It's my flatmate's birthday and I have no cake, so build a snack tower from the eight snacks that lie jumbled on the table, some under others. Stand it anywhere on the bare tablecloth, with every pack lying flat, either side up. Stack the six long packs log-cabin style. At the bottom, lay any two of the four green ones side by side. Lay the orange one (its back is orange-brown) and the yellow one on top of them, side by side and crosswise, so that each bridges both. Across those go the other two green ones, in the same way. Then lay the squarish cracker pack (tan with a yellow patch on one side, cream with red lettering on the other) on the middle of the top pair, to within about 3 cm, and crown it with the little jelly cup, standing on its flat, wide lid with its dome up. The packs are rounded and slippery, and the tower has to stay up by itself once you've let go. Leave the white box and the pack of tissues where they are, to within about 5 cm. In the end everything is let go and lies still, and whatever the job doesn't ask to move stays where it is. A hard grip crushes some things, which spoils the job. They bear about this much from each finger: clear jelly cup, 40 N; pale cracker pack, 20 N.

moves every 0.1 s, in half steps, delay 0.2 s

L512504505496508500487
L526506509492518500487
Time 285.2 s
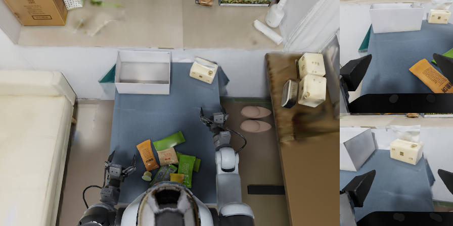C569 R556791378486526596599501514099e567788216 L451796320521528594598497479099e426744164

L547506520488532505490e418526544
L561508525484542507500e399542565
L572508530484548509500
L574512530485550511500
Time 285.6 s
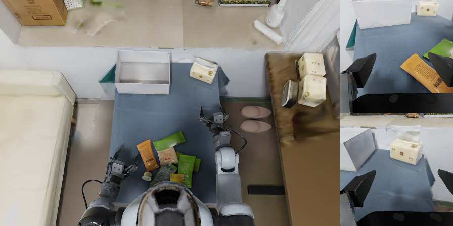C569 R556791378486526596599501514099e567788216 L458799321535536586593496464086e416748171

L576518530485552513500
L574524530485552515500
L570526532487552517500
L568530530487552517500
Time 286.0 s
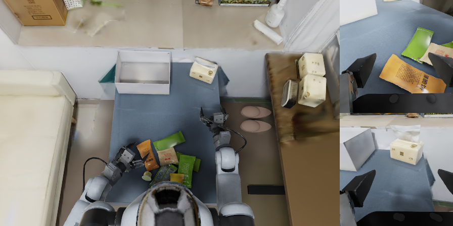C569 R556791378486526596599501514099e567788216 L474803326560549563574496433086e396760194

L560530529489546517500e453522673
L552528527491540517500e470510658
L537522518495530512500
L523516515499520510500
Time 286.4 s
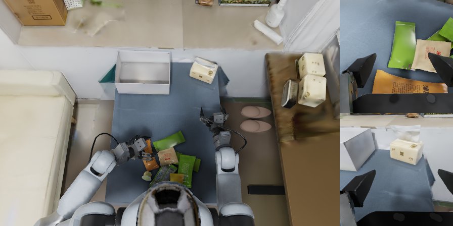C569 R556791378486526596599501514099e567788216 L489808331571561535547496412086e385767226

L508512508498508506500
L502504504
hold
hold
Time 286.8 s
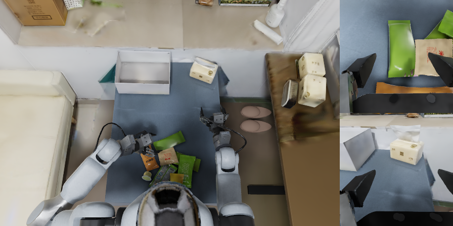C569 R556791378486526596599501514099e567788216 L493810333571566525536497407086e385769241

hold
L526506505500498502500
L553510511502496506500
L577524520504496508500
L582540528505494512500e476446651
L559554525503498512500e494464622
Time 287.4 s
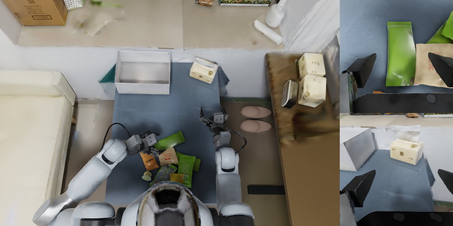C569 R556791378486526596599501514099e567788216 L500812335569567528539498408086e388771245

L543552524502502506500
L529540520
L519530515
L507514512500498502460e503494522
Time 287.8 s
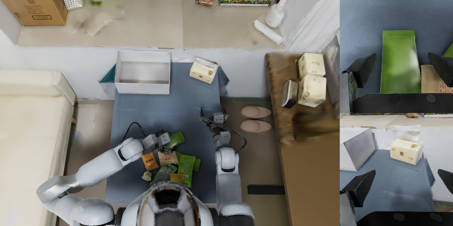C569 R556791378486526596599501514099e567788216 L512821339565570530540502408086e388767264

L502504506500500502460e497490518
L498498504502500500460
L498502500500500500460
L498502500500500500460
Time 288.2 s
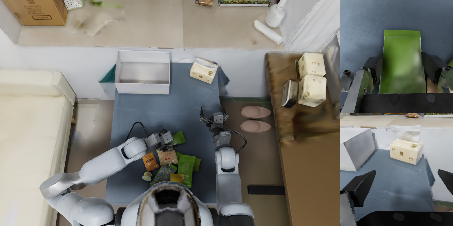C569 R556791378486526596599501514099e567788216 L514824341565570530540502409060e390768267

L498502500500500502460
L494496508
L491490519
L493468518
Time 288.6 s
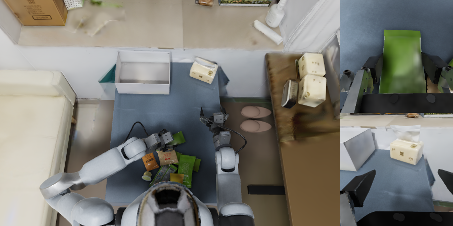C569 R556791378486526596599501514099e567788216 L514824341565570530540502409060e389767268

L495450516e484468529
L502428508e469436552
L502418504
L504432500
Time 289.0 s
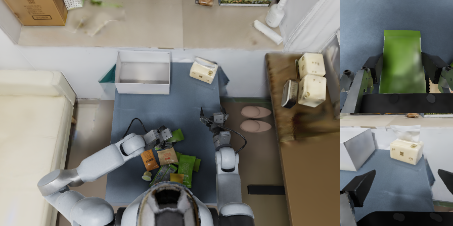C569 R556791378486526596599501514099e567788216 L512818343564571530541501409060e388763271

L506450498
L504476498
L504488500
L502498498
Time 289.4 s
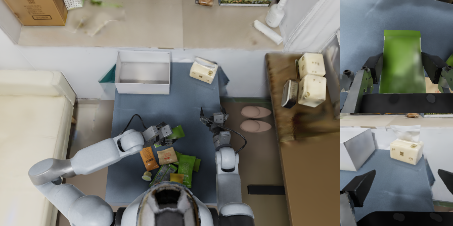C569 R556791378486526596599501514099e567788216 L512807344564571530541502409060e383752280

L502496498
L502496498
L504496498
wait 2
L495500522500498498490
L488504547498496498490
L473514588496490498490
L466516612494484496490e510474540
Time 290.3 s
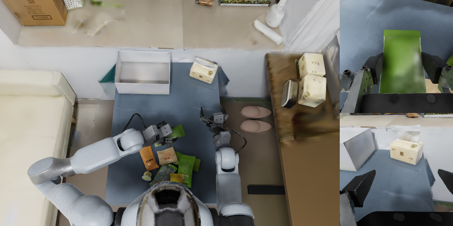C569 R556791378486526596599501514099e567788216 L512806346565570530541501409060e383751281

L466540606494484498490e512474539
L469560588496488500490
L482574543496494500490
L485570523
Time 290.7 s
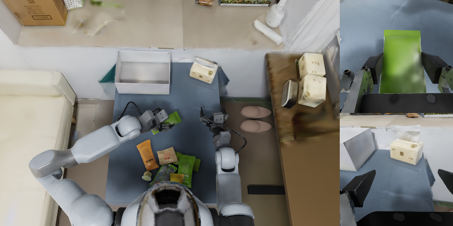C569 R556791378486526596599501514099e567788216 L508810364564569533548497412060e385748287

L494558502e507500510
L496542500e505494512
L496520504500500502514
L498508504500500502510
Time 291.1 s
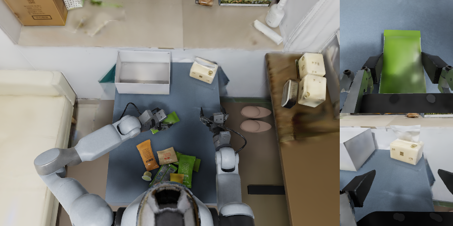C569 R556791378486526596599501514099e567788216 L506822368564570533550496413060e387749289

L498502502500500500508
hold
L498504502
L498504500
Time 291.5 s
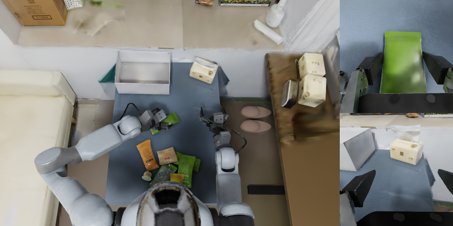C569 R556791378486526596599501514099e567788216 L506823368564570533549496413069e388749290

hold
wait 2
L500482500
L500464500
L507440488500514502500
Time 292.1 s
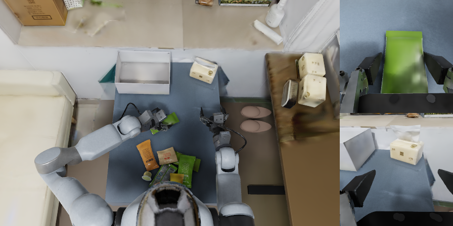C569 R556791378486526596599501514099e567788216 L506823368563570533550496413069e387748290

L512432471500530506500
L518442455500546508528e494428540
L519458445499554510527e505424550
L513474447501556514520
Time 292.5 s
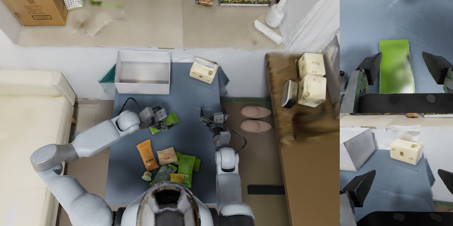C569 R556791378486526596599501514099e567788216 L508813363566572522536496407072e386742293

L515480451503558514505
L515486451503558514500
L514486455503556514500
L512488457505556512500
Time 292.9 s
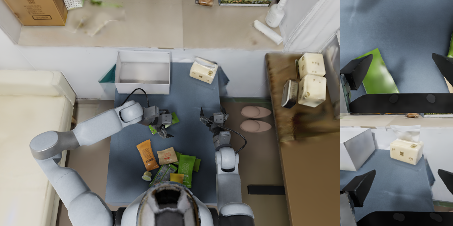C569 R556791378486526596599501514099e567788216 L512809350562578495495497400096e390730303

L512490459507558512500
L512492459509558512500
L514490459511556509500
L512492457511556509500
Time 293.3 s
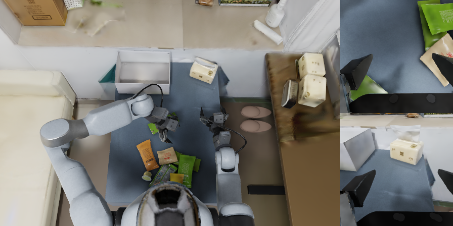C569 R556791378486526596599501514099e567788216 L514807339548583473454498411096e400723313

L514492455511558509500
L516492455512558507500e560484529
L516494455512558505500e557482525
L517492449512558503500
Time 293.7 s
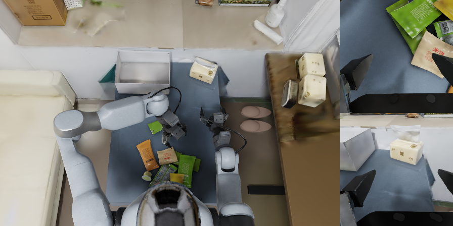C569 R556791378486526596599501514099e567788216 L517805329529588463422500438096e412717320

L517492447512558503500
L517492441512560501500
L519492439512560499500e561460517
L519492437512554499500e557454513
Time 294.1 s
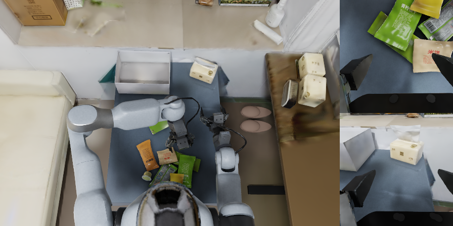C569 R556791378486526596599501514099e567788216 L520804319511592463403502475096e424713325

L517492441512550499500
L513494451508536498500
L508494464506524498500
L503496484502512500500e516478501
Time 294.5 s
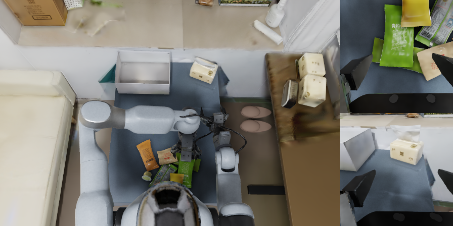C569 R556791378486526596599501514099e567788216 L524803307499595469401503512096e435707327

L503496490e512480501
hold
hold
hold
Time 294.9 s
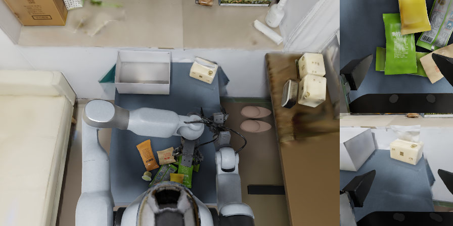C569 R556791378486526596599501514099e567788216 L525803303497595470402503520096e438705328

L502518504504498500500
L504538504508496500500
L502560494512496501500
L499568484514496501500
L499560478508498502500
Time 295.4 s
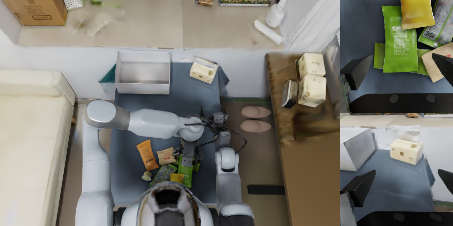C569 R556791378486526596599501514099e567788216 L525808305497597475402502517096e439706328

L497550480
L499536488e498546498
L500526492e492546496
L502512494498500500460
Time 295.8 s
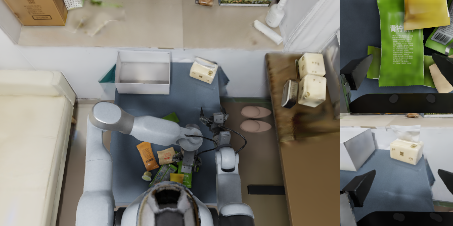C569 R556791378486526596599501514099e567788216 L525819302497598480401500516096e441711328

L502504498500500500460
L502500502500500500460
L502500500500500500460
L500500500500500500460
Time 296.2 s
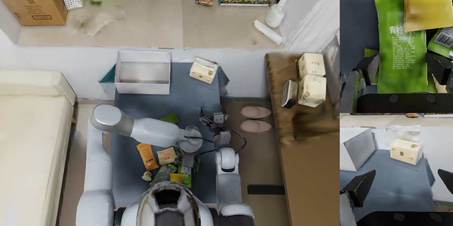C569 R556791378486526596599501514099e567788216 L525821302497598480401500516073e440716328

L500500498500500500460
L512498505
L523496513
L537484524
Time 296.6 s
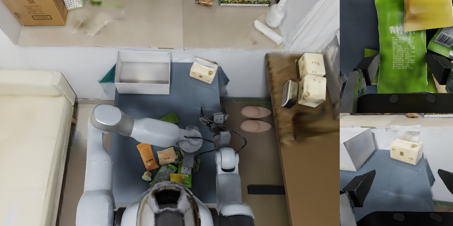C569 R556791378486526596599501514099e567788216 L525821302496598480401500516072e441716328

L544474530
L533444524e514482501
L515418515e496464502
L504426506
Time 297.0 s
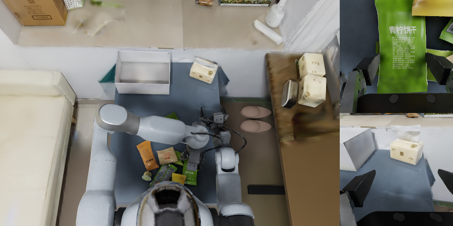C569 R556791378486526596599501514099e567788216 L532817305496598479401500517072e446715328

L502446500
L498476498
L500490500e498480500
Le498486500
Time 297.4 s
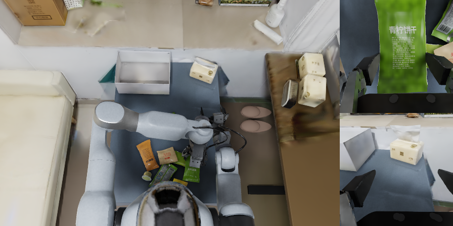C569 R556791378486526596599501514099e567788216 L533805307497598480401500516072e446710328

hold
hold
hold
hold
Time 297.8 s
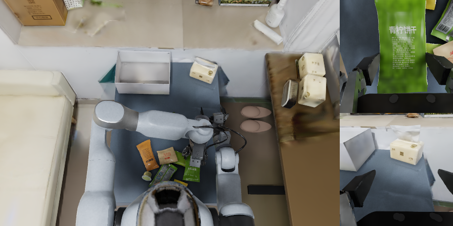C569 R556791378486526596599501514099e567788216 L533805307497598480401500516072e445708328

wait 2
L487500519498490500490
L474500537498478500490
L457504564498456500490
L450504575496444500490
L444504579494438500490e421494486
L450506575494436498490e425496484
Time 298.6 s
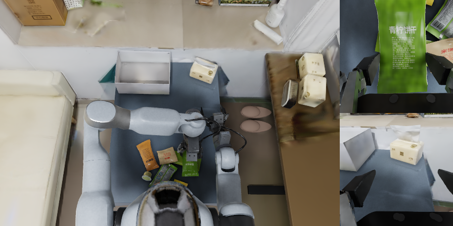C569 R556791378486526596599501514099e567788216 L527805315501598478400500495072e437708327

L452504575496436500490
L452504571496436500490
L455504564496436498490
L457504564496436496490
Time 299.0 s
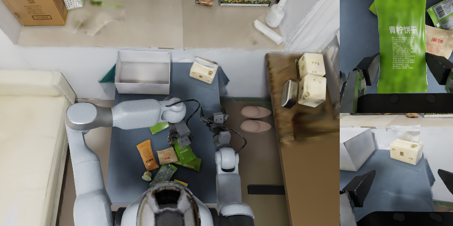C569 R556791378486526596599501514099e567788216 L517805330512597477412499452072e421708324

L459504562496436496490
L457504562496436496490
L457504562496436494490
L457504562498436494490
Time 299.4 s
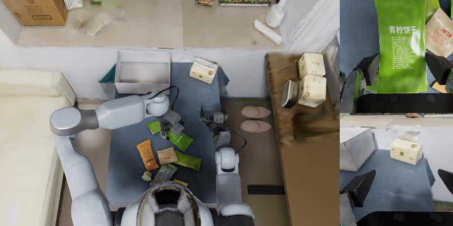C569 R556791378486526596599501514099e567788216 L509806342523596482443499418072e409711319

L455504562498438496490
L455504562498438494490
L451504567500436494490
L446506569500436494490
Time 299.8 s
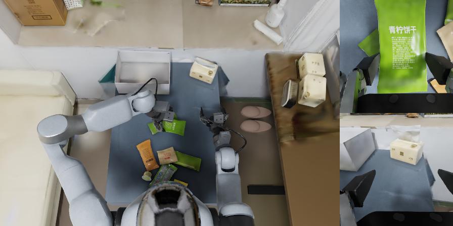C569 R556791378486526596599501514099e567788216 L500806356533594494485499401072e399715313

L434506582502440500490
L432514584502442498490e496456496
L444542571502456500490
L455564554502472500490
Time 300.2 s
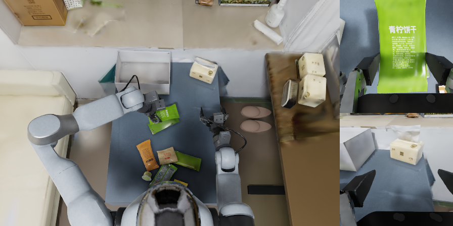C569 R556791378486526596599501514099e567788216 L491807370537592509529497404072e395708310

L477574523498486500490
L486568509e523508517
L496548504e527488519
L490534507
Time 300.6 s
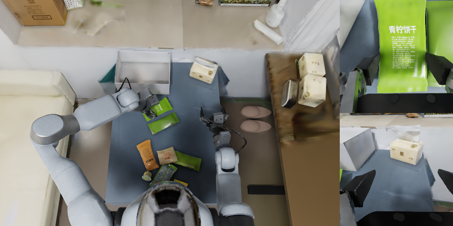C569 R556791378486526596599501514099e567788216 L484819378536592516545498411072e396710311

L493514510502500502514
L496508504500500500510
L496504500500500500508e510480507
L496504500e510480507
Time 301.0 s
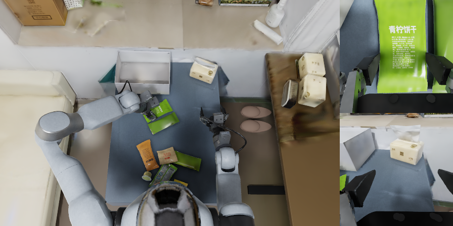C569 R556791378486526596599501514099e567788216 L484824379535592516545498411076e399708314

L494500504
hold
hold
hold
